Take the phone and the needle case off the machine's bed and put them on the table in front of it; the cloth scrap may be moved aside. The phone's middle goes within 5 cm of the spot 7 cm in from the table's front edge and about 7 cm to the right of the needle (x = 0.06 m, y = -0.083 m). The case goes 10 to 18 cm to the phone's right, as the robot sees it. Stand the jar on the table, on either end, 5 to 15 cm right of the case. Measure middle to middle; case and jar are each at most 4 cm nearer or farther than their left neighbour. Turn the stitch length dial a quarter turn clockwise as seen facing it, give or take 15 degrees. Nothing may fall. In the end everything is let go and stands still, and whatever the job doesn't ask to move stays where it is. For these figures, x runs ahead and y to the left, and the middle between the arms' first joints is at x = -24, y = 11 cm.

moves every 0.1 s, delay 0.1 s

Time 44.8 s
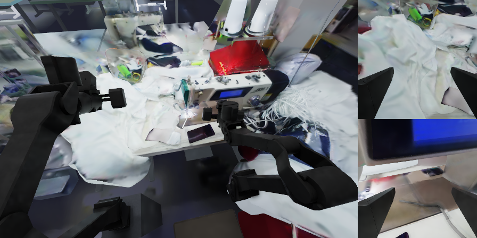C554 R555629362508542591599503490087 L432587338486565574598501518086

R515512523506501499500
R517514520506501499500
R517515517506500499500
R517514514506500499500
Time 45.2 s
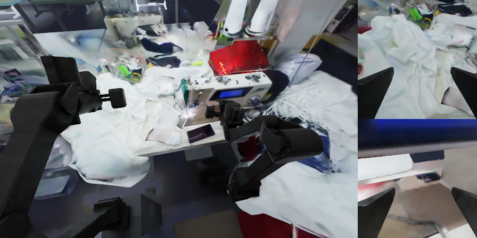C554 R560635369510535593599503489087 L432587338486565574598501518086

R517513511505500498500
R515513508505501498500
R513512506504501498500
R511510503503500499500
